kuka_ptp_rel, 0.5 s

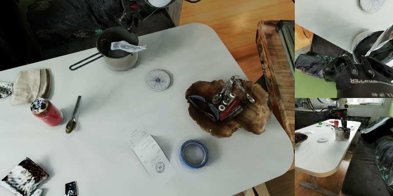R joints 1 47 -7 -79 -1 132 33, 756 -86 120, 8 -11 -99, 61 79 -4, 38. Camera 640 525 680, 4 -46 -89, -100 -8 -1

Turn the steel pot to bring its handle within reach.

PTP_REL {A1 -0.10, A2 1.30, A3 0.11, A4 0.35, A5 0.12, A6 0.87, A7 -0.09}
GRIP(37.6)
